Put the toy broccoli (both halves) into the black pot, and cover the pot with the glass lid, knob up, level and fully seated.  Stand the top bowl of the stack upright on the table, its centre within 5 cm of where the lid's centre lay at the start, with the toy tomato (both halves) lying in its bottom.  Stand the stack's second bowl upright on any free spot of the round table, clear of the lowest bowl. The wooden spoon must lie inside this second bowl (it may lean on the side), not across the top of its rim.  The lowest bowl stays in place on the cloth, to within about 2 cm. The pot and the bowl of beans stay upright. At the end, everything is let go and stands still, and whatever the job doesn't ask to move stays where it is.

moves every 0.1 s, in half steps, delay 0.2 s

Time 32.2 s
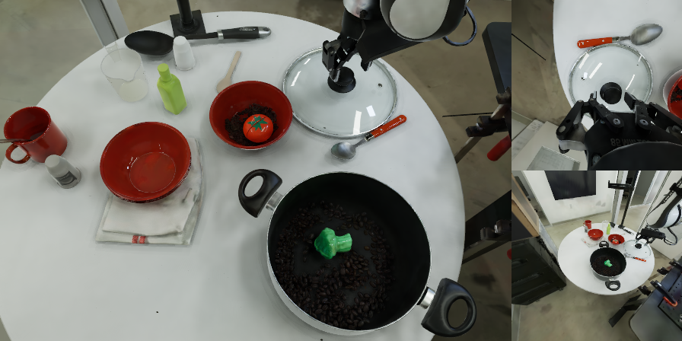C563 R548651384501600500408501462066e596489351

R483526511
R485524510
R486520509
R491516505
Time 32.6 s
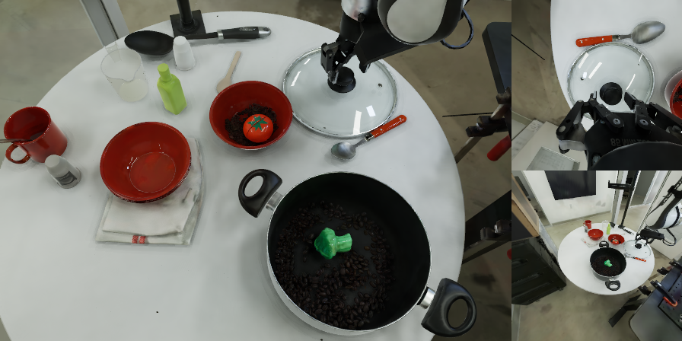C563 R547652384501600500408501462066e595491352

R495508504
hold
hold
R502494499
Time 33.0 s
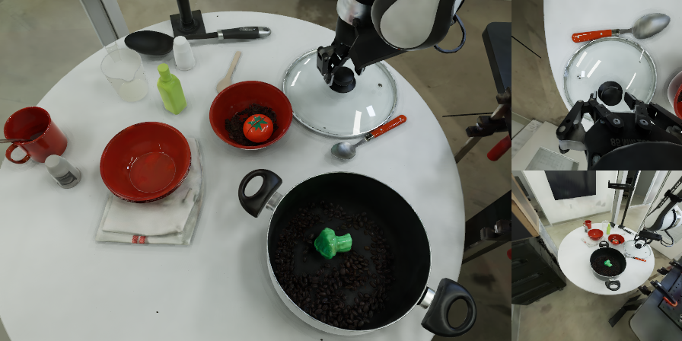C563 R546655385500600500408501462066e593494353

R502494499
R503496497
R503496497
R503496497
R503496497
R503496497
R503496497
R503496497
R504496499
R504496499
R504496499
R503496497
R502496499
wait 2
